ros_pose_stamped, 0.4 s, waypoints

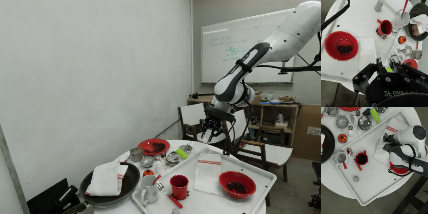R 631 -177 249, 29 22 -93, 94 14 32, 25. Camera 404 571 627, 54 -80 -25, -84 -54 -6
pose: {position: {x: 0.6306, y: -0.1766, z: 0.2494}, orientation: {x: 0.631, y: 0.753, z: 0.182, w: 0.039}}
gripper: {position: 0.0248}

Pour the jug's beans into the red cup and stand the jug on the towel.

pose: {position: {x: 0.5966, y: -0.2345, z: 0.1794}, orientation: {x: 0.701, y: 0.621, z: 0.304, w: -0.174}}
gripper: {position: 0.0001}
